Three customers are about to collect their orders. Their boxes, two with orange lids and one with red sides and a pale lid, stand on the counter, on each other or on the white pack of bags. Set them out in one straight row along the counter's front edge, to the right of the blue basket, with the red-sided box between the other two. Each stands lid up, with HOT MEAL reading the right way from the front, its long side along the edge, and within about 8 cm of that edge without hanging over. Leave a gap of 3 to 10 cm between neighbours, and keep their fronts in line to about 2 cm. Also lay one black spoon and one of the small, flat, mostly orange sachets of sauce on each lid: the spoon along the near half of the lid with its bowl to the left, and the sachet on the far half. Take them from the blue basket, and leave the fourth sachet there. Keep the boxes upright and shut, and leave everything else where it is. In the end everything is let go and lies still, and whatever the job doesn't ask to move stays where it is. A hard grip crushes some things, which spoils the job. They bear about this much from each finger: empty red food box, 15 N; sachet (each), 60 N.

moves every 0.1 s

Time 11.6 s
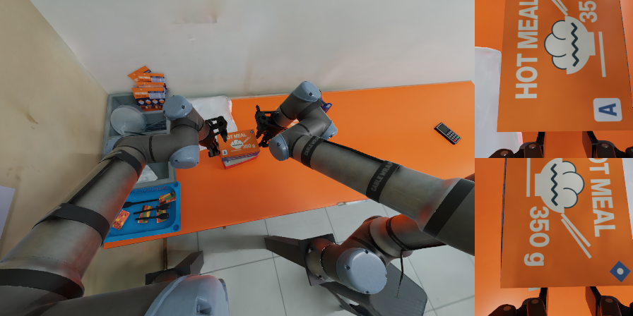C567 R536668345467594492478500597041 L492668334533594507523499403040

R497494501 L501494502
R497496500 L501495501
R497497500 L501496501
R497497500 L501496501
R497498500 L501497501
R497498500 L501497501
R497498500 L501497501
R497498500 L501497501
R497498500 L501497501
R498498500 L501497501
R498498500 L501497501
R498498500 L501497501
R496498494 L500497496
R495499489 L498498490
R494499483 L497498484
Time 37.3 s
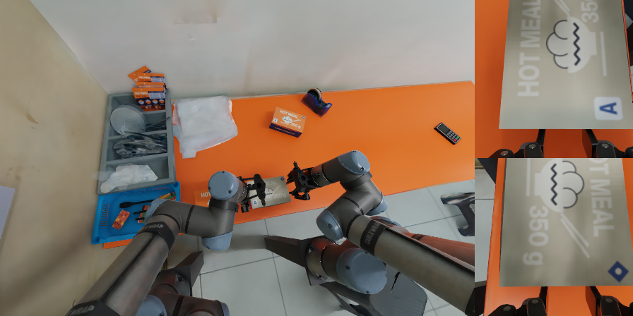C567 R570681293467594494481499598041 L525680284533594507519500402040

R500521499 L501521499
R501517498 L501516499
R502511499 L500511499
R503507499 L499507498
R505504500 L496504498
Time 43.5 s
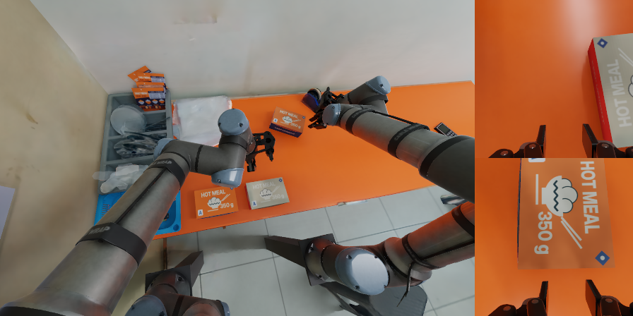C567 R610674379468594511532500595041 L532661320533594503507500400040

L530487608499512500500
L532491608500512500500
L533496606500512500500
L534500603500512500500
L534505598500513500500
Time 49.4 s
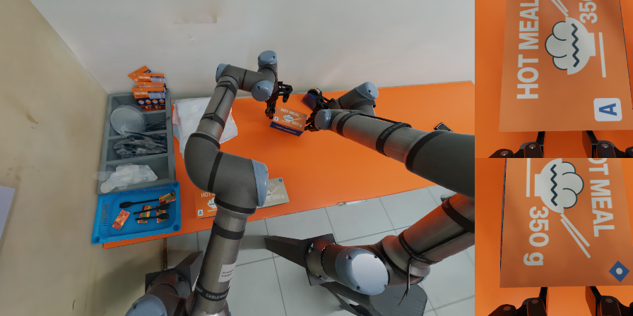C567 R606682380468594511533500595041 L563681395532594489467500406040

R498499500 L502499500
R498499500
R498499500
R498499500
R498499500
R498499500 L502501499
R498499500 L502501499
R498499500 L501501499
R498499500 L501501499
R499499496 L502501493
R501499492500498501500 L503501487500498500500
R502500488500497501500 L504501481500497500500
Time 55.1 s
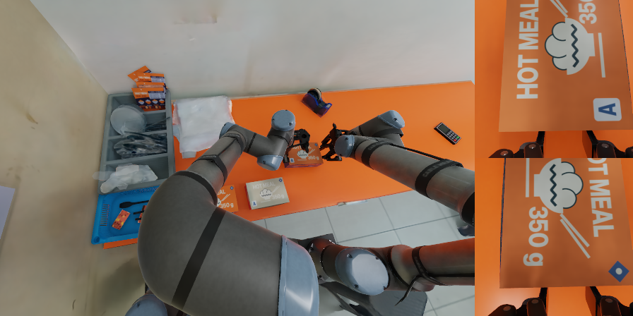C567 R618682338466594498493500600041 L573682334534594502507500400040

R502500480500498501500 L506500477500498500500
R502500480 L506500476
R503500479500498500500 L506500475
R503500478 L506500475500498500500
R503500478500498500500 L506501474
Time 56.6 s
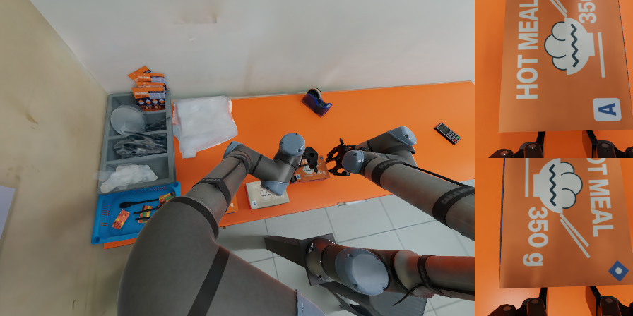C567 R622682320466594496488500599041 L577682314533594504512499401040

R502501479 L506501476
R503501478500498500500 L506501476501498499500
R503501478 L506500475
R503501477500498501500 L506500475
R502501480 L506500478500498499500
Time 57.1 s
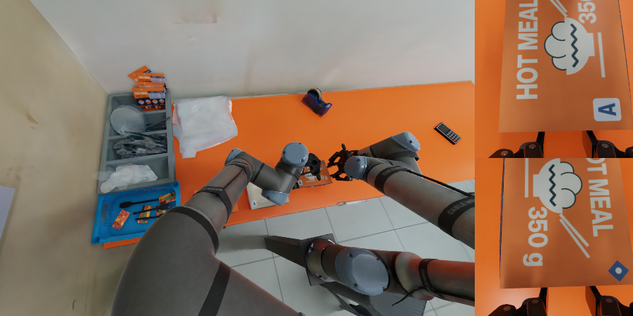C567 R624683314467594495486500599041 L579682307533594505514500401040

R502501480500498501500 L506500478
R502500479 L506500477
R502500479500498501500 L506500476500498500500
R503500478 L506500475
R503501478500498501500 L506500475
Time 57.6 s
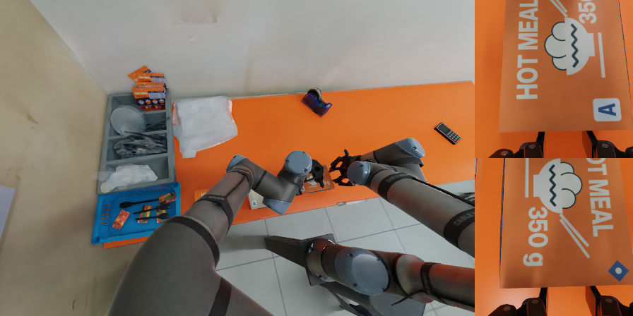C567 R625683308467594495484500599041 L580682300533594505516499401040

R503501477500498500500 L506500475501498499500
R502501480 L506500478
R501505485 L504505484
R500510490 L503509489
R499511494 L502510494
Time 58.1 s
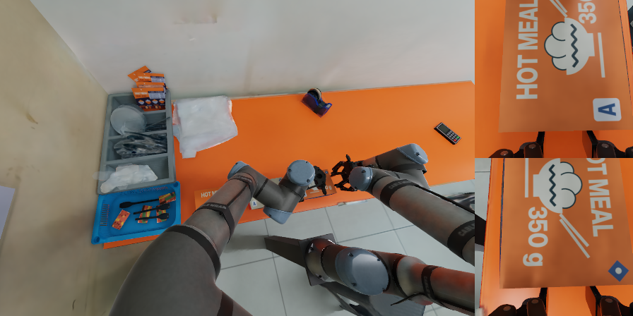C567 R626683303467594495483500598041 L581683294533594506518500402040

R499511496 L502510497
R500509497 L500509498
R500506498 L499506498
R505503499 L495504498
R509501500 L490502497
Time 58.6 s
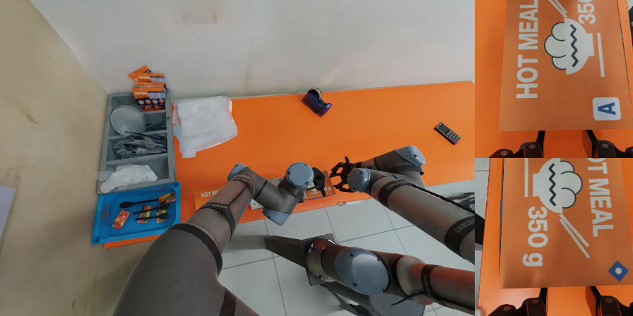C567 R626685303467594495483500598041 L581684294534594506518500402040

R509495500 L490496497
R508488501 L491489499
R505483500 L493483499
R503479500 L495480499
R502480500 L496482499
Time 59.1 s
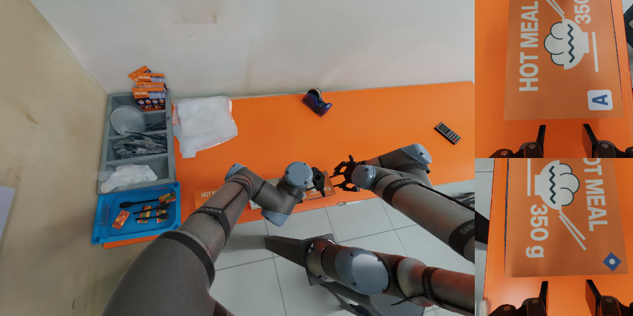C567 R628682303467594494483500598041 L579681293534594506518500402040

R502480500 L497480500
R502479500 L498479501
R502478499 L498478501
R502476499 L498477501
R501479499 L498480501
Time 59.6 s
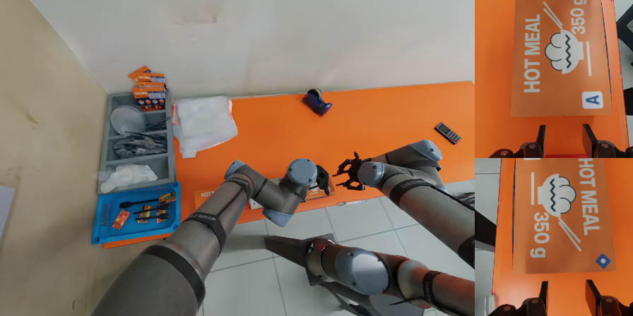C567 R629675303467594494483500598041 L579675293534594506518500402040

R501485499 L498486501
R501491500 L498491501
R501495500 L498495501
R501498500 L498498501
hold
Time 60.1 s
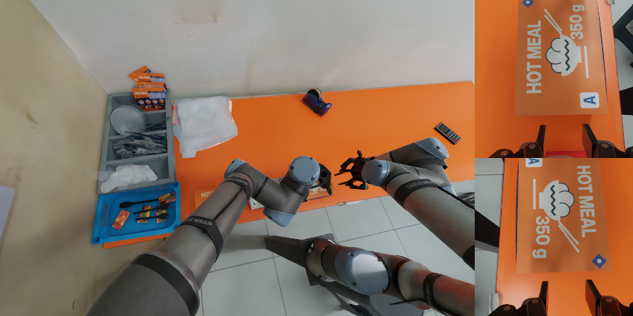C567 R629672303467594494483500598041 L579671293534594506518500402040

hold
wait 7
R506497506
R526488520
R554477537
R584468549
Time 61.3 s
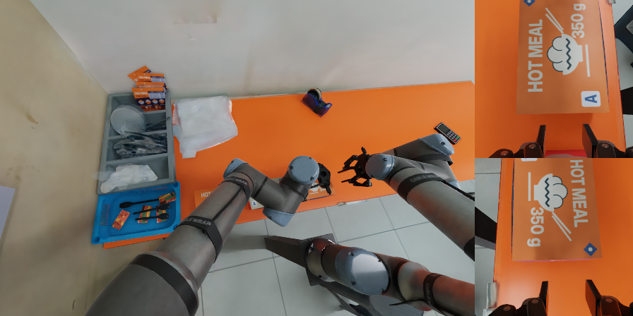C567 R634670307467594495483500598041 L578672293534594506518500402040

R606463553
R589471541
R590474533
R573480522
R552487514
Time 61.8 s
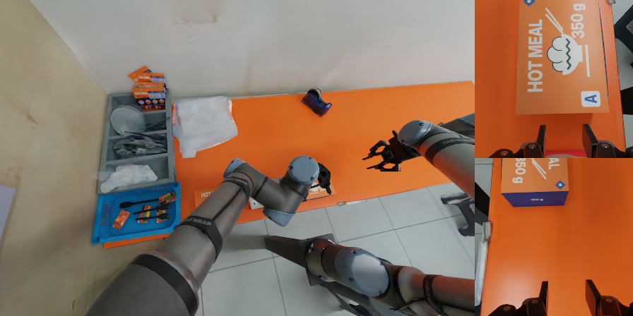C567 R661661320467594495483500598041 L579672293534594506518500402040

R534492508
R518496504
R509499502
R504500501
hold
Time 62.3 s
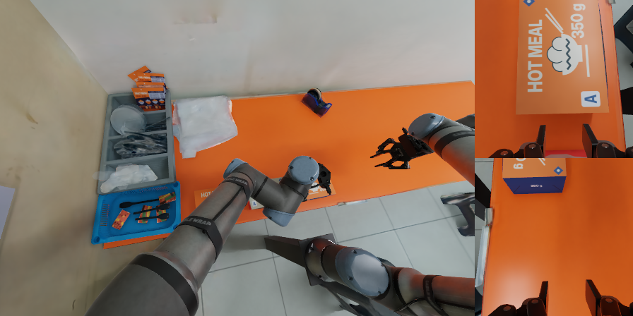C567 R667659321467594494483500598041 L579672293534594506518500402040

hold
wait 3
L496500502
L485498509501500501500
L466496520502500503500
L442493531503500504500
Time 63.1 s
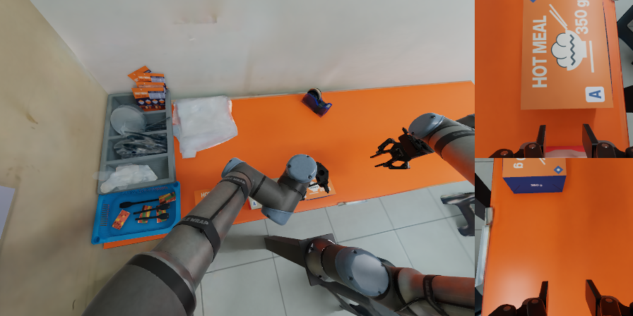C567 R667659321467594494483500598041 L575671295533594507518501402040

L416489541504500506500
L391487546505500507500
L368486547506500509500
L392489535504500507500
L378490530504500509500
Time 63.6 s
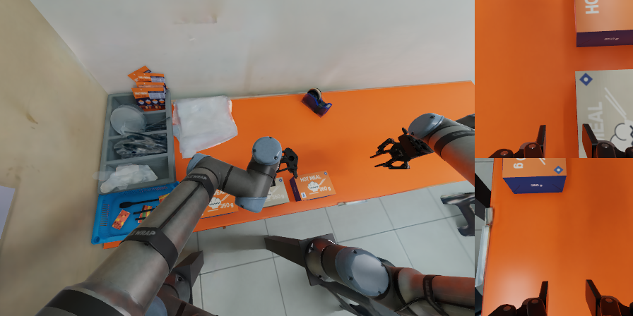C567 R667659321467594494483500598041 L545668308526596511518507402040

L365490522504500510500
L390492514503500508500
L373493506502500509500
L361494495501500510500
L387496493501500508500
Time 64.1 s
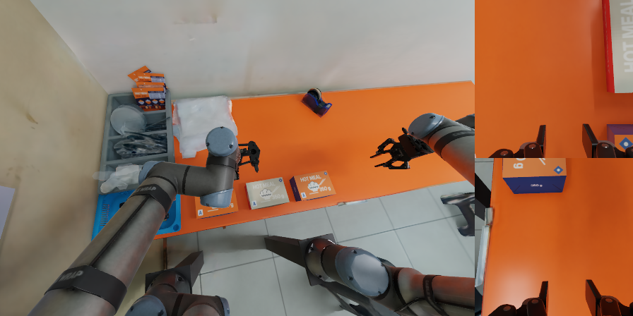C567 R667659321467594494483500598041 L508666313517597514517511402040

L375497481500501509500
L369498468498501510500
L396499471498501508500
L389501458497501508500
L390504446496501508500
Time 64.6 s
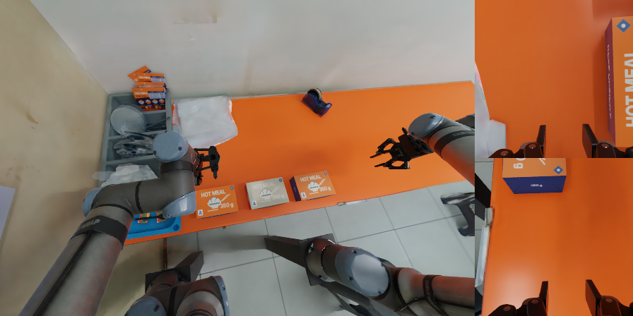C567 R667659321467594494483500598041 L472665305509599513515511402040

L387506433495502508500
L412506444496501506500
L418508437495502505500
L428510433494502505500
L432512428493502504500
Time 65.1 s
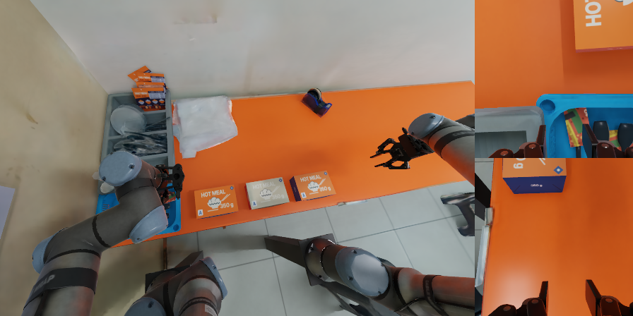C567 R667659321467594494483500598041 L444667287502600508513507401040

L439513426493502503500
L450514430493502502500
L461513438494501501500
L472512449495501501500
L481509462497501500500
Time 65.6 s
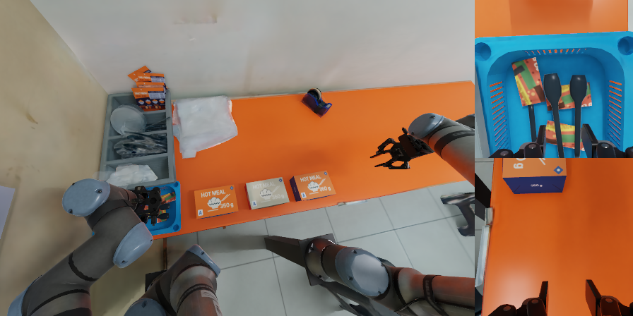C567 R667659321467594494483500598041 L430670268500600501511501401040

L489506475
L494504485
L497502492
L499501496
L500501498
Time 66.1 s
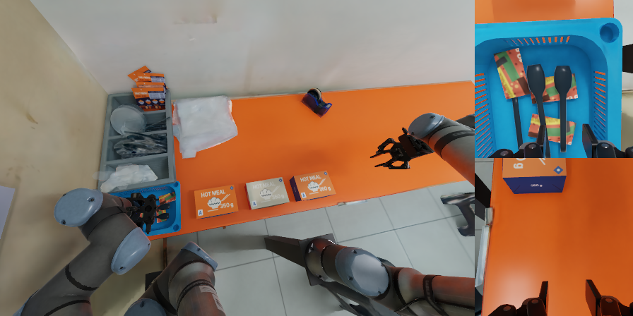C567 R667659321467594494483500598041 L427671263500600500511500401040

hold
hold
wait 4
L500505500500500501482
L501511500500500501482
L501517499500501500482
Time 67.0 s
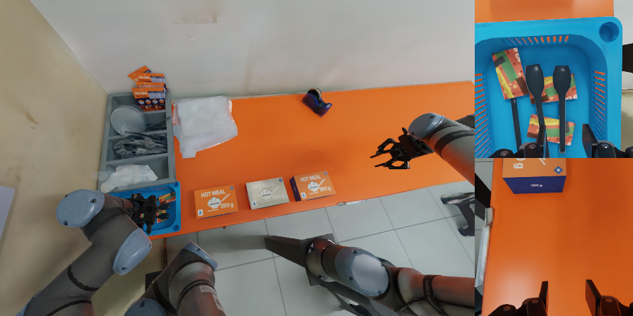C567 R667659321467594494483500598041 L428673263500600500511500401035

L502517499
L502519499500501500492
L501521499
L501522500
L501524500
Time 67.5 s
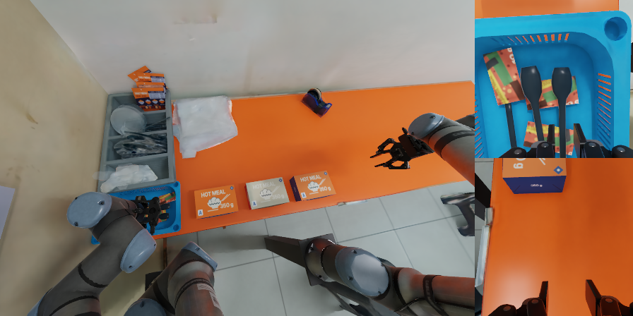C567 R667659321467594494483500598041 L428678263500600500510500400022

L501525500
L501525500
L500522500
L500518500
L500515500
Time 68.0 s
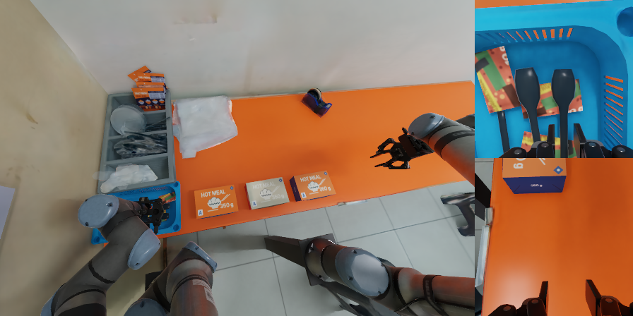C567 R667659321467594494483500598041 L428685263500600500510500400022

L500511500
L500508500
L501505500
L501503500
L501502500
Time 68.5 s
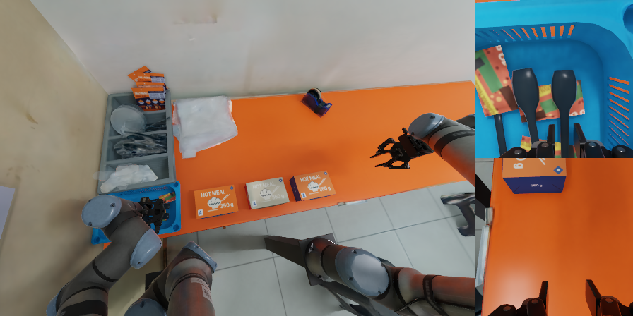C567 R667659321467594494483500598041 L428687263500600500510500400022

L500502500
L500501500499500499478
L500501500500500500478
L500500500500500500478
hold
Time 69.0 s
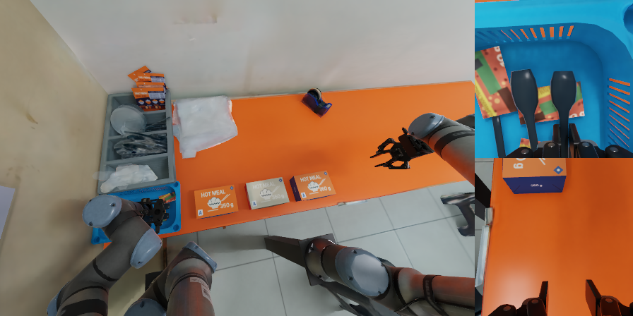C567 R667659321467594494483500598041 L428688263500600500510500400010

L499497500500500500487
L499495500500500500493
L500489500500500500493
L500484500500500500493
L500480500
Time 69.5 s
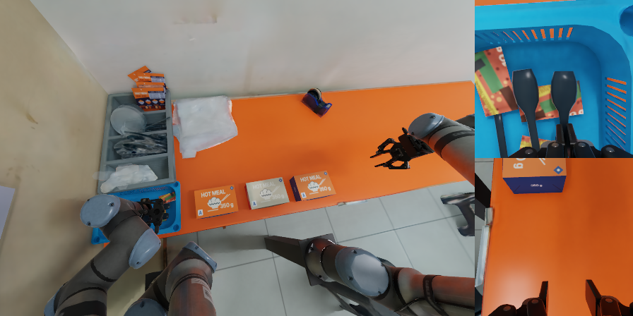C567 R667659321467594494483500598041 L428686262500600500510500400007

L500477500
L499478500
L499477500
L499476500
L500476500
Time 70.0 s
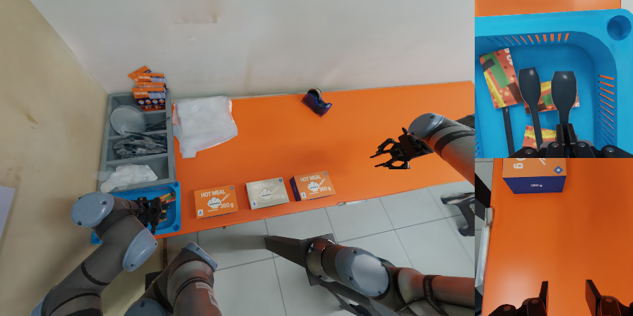C567 R667659321467594494483500598041 L428679263500600500510500400007

L500475500
L500477500
L500483500
L500488500
L500493500
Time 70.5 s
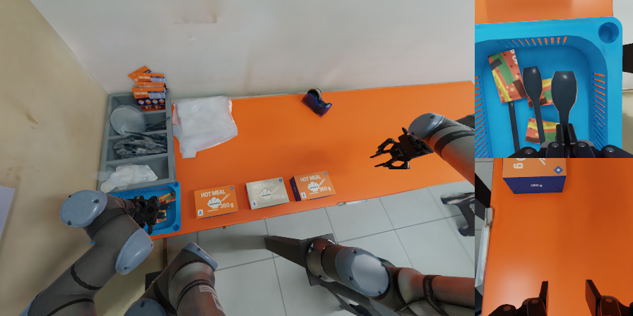C567 R667659321467594494483500598041 L428674262500600500510500400007

L500496500
L500498500
hold
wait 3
L500499503500501500493
L502496509500506500493
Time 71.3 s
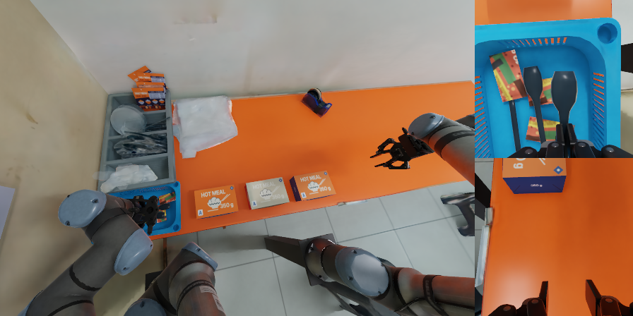C567 R667659321467594494483500598041 L428673263500600500509500400007

L505491519500514500493
L510486531500523500493
L517481545500533500493
L527476559500543500493
L539474573500552500493
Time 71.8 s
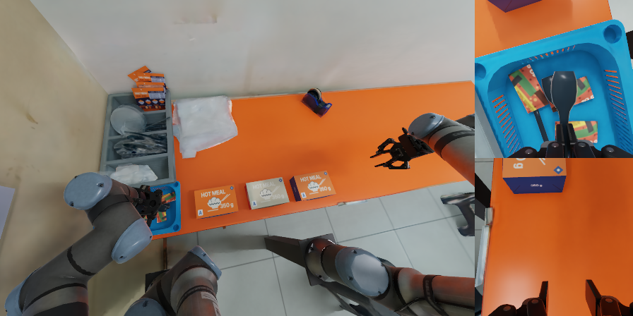C567 R667659321467594494483500598041 L432668273500600500483500401007

L555472584500560500493
L573473593499567500493
L594475599499573500493
L580482577499558500493
L598486576500561500493
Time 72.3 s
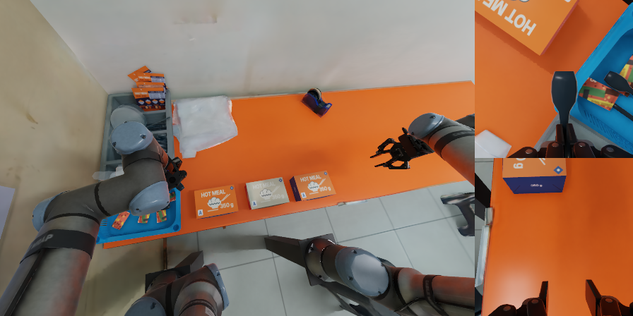C567 R667659321467594494483500598041 L452660299500600500426500432007

L619490573500565500493
L599494556500552500493
L624497555500559500493
L595499537499543500493
L623502535499552500493
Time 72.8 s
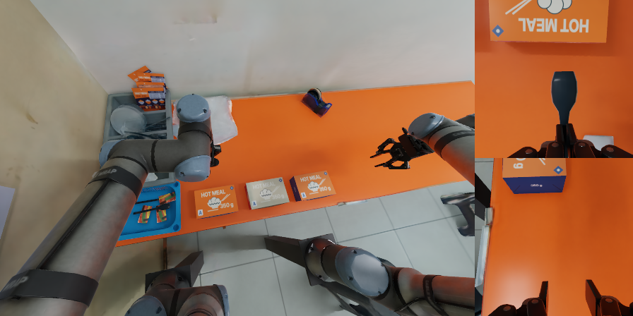C567 R667659321467594494483500598041 L483657317500600500401500484007

L650506527499560500493
L627506519499550500493
L651510509500557500493
L614509502500542500493
L636514490500548500493
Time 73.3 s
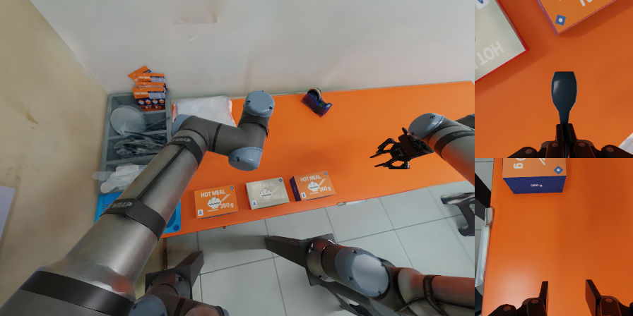C567 R667659321467594494483500598041 L523659323500600500407500537007

L604512489500536500493
L628516476499544500493
L598514478499534500493
L619518464499541500493
L632522450500546500493
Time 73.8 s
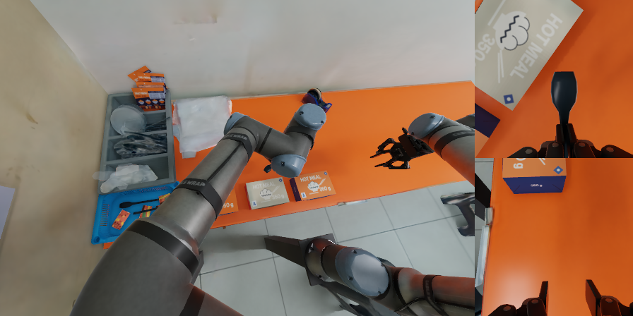C567 R667659321467594494483500598041 L557662318500600500430500571007

L608518456500537500493
L614521445500540500493
L610522439500539500493
L605523435499537500493
L592521438499533500493
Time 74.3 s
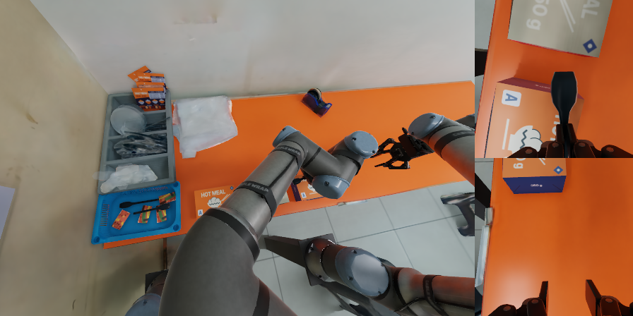C567 R667659321467594494483500598041 L591668302500600500464500593007

L570517450499525500493
L545513465500517500493
L526509479500510500493
L513506489500505500493
L507504495
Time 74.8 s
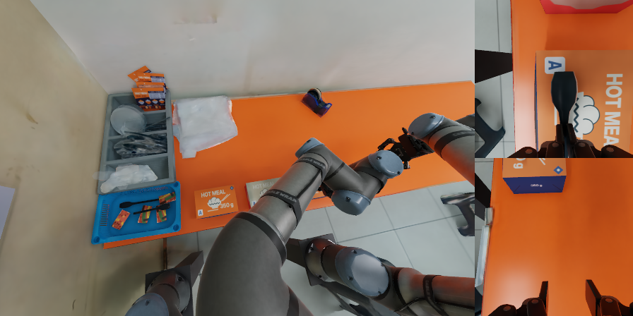C567 R667659321467594494483500598041 L605671291500600500481500598007

L503503498
L501503499
L501502500
L500502500
hold
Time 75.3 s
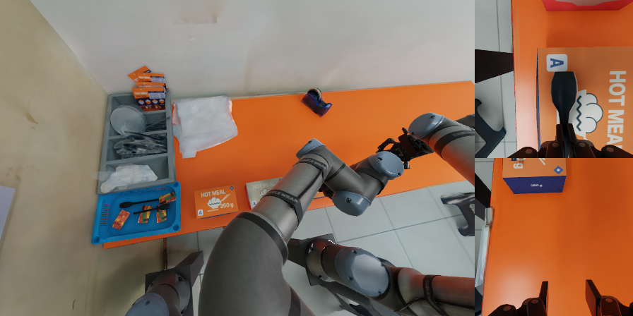C567 R667659321467594494483500598041 L606672291500600500482500598007

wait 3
L498503500
L498506500
L497509499
L496511499
L497510499
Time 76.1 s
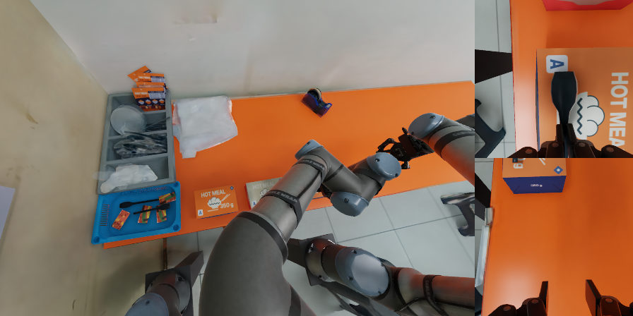C567 R667659321467594494483500598041 L605673291500600500482500598007

L497509499
L498508500
L499506500500501501515
L499504500500501501515
L499503500500501501515
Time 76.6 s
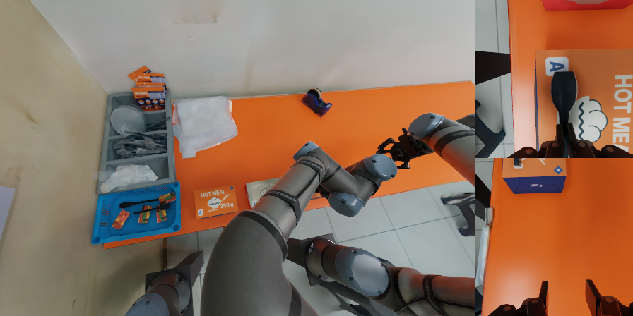C567 R667659321467594494483500598041 L605675291500600500482500598009

L499502500500500500515
L500500500500500500511
hold
L500498499
L500496499
L500490499
L500484499
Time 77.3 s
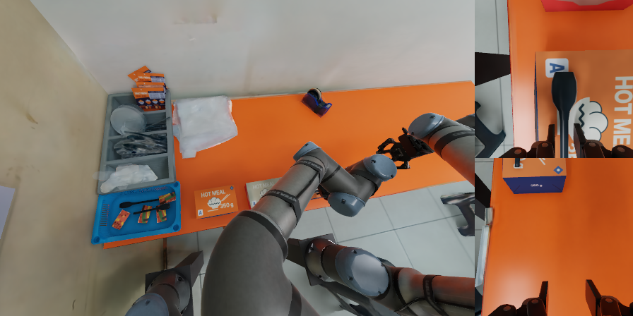C567 R667659321467594494483500598041 L605675291499600500482500598022

L500480500
L501482501
L501486501
L501491501
L500494500
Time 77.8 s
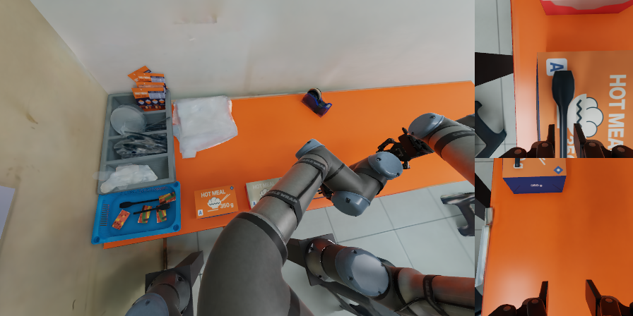C567 R667659321467594494483500598041 L605672291499600500482500598022

L500495500
L500496500
L500497500
L500498500
hold
